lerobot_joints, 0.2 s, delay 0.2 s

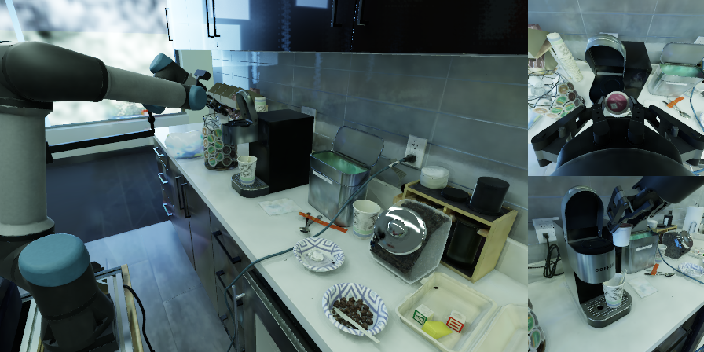R joints -145 -74 89 -150 -113 21, 570 450 367, 76 6 -64, 9 -100 1, 47. Camera 154 -648 599, 45 80 -41, 87 -49 0
{"j1.pos": -144.7, "j2.pos": -74.4, "j3.pos": 89.2, "j4.pos": -150.2, "j5.pos": -113.0, "j6.pos": 20.5, "grip.pos": 55}

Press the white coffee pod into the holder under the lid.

{"j1.pos": -143.6, "j2.pos": -73.1, "j3.pos": 87.5, "j4.pos": -149.5, "j5.pos": -113.7, "j6.pos": 21.3, "grip.pos": 36}
